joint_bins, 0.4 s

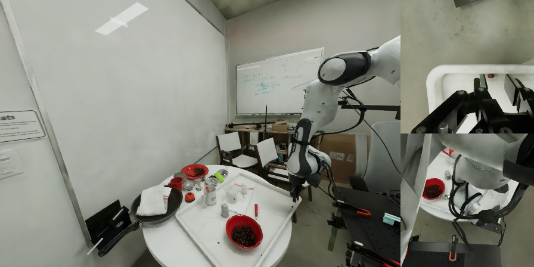R joints -36 45 -1 -137 9 179 -26, 330 -267 64, -4 1 -100, 32 95 0, 25. Camera 403 562 654, 53 -81 -24, -84 -53 -7

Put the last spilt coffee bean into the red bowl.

127 128 128 128 125 127 129 76
